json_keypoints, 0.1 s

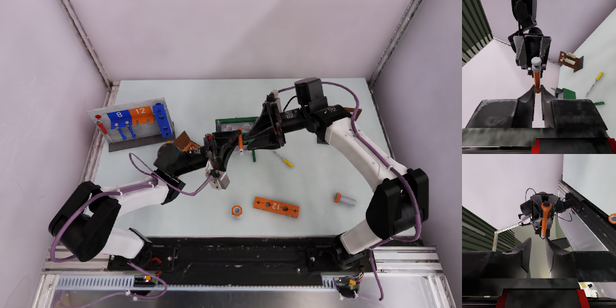R 240 -22 323, -13 97 -22, -22 -24 -95, 32. L 273 9 292, 23 -95 21, -25 -26 -93, 10. Camera -179 16 960, 51 2 -86, 1 -100 -1
{"right": {"points": [256.3, -138.2, 348.9, 245.8, -15.9, 347.3, 234.6, -28.4, 298.4]}, "left": {"points": [245.3, 122.8, 266.9, 269.5, 4.9, 277.9, 276.9, 12.8, 305.8]}}

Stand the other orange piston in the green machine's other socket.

{"right": {"points": [255.6, -125.2, 335.4, 246.8, -2.9, 330.3, 234.5, -16.8, 281.9]}, "left": {"points": [245.0, 122.8, 267.1, 270.5, 6.2, 282.7, 275.4, 11.4, 301.4]}}
